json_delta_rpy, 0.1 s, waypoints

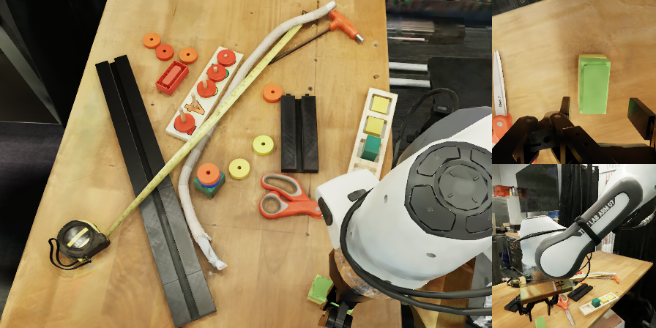R 469 329 76, 6 0 -100, 31 95 2, 55. Camera 574 450 685, 5 -44 -90, -100 -8 -1

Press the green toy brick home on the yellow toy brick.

{"arm": {"position": {"x": -12.1, "y": -4.4, "z": 56.4}, "rotation": {"roll": 0.3, "pitch": 1.0, "yaw": 0.3}, "grip": 0.69}}
